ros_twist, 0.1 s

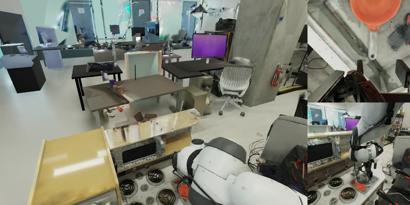R 549 -33 54, -9 -12 -99, 84 -55 -1, 50. Camera 37 474 991, 82 -32 -47, -36 -93 0

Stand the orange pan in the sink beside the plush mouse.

twist: {linear: {x: 0.000, y: 0.000, z: 0.000}, angular: {x: 0.00, y: 0.00, z: 0.00}}
gripper: {position: 0.050}
